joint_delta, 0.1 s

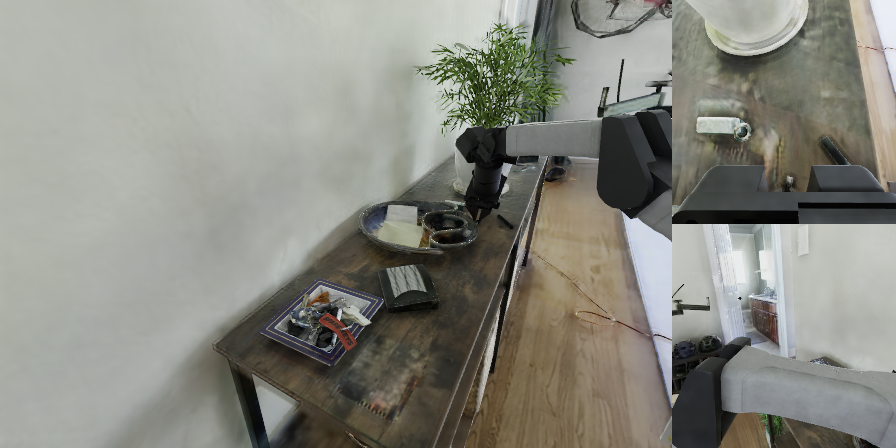R joints -37 153 143 -49 24 48, 456 -397 14, 12 -61 -79, -99 -2 -13, 8. Camera 299 437 393, 53 -73 -43, -83 -56 -7

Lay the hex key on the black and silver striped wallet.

R496509514497491499492
